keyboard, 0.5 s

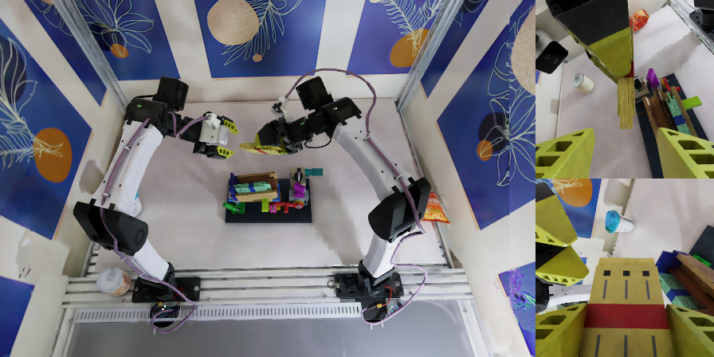R -24 642 475, -86 51 -7, 46 83 31, 56. L -105 620 476, 84 54 7, -19 40 -90, 47. Camera 949, -2 86 51, 100 2 0

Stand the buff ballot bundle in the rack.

R> r1 x40 L> d5 f1 w3 i1 q2 x1
